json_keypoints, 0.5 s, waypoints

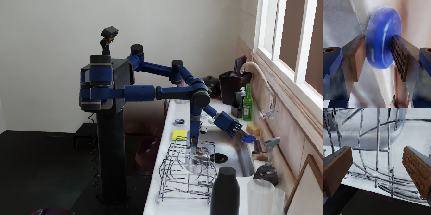R 485 -395 137, -3 34 -94, 3 -94 -34, 59. L 732 3 15, 82 -23 -53, 50 -15 85, 28. Base. Camera 572 -1696 790, -17 92 -34, 98 18 0
{"right": {"points": [488.4, -435.7, 249.4, 483.7, -357.8, 150.2, 485.9, -431.6, 123.3]}, "left": {"points": [634.0, 30.4, 77.7, 744.3, -1.0, 35.0, 720.2, 6.1, -5.7]}, "base": [0.0, 0.0, 0.000]}

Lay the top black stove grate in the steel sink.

{"right": {"points": [488.3, -435.7, 249.3, 483.4, -357.1, 150.3, 485.6, -432.4, 122.8]}, "left": {"points": [626.2, 30.4, 100.8, 729.7, 2.0, 46.1, 719.6, 5.1, 29.1]}, "base": [0.0, 0.0, -0.001]}
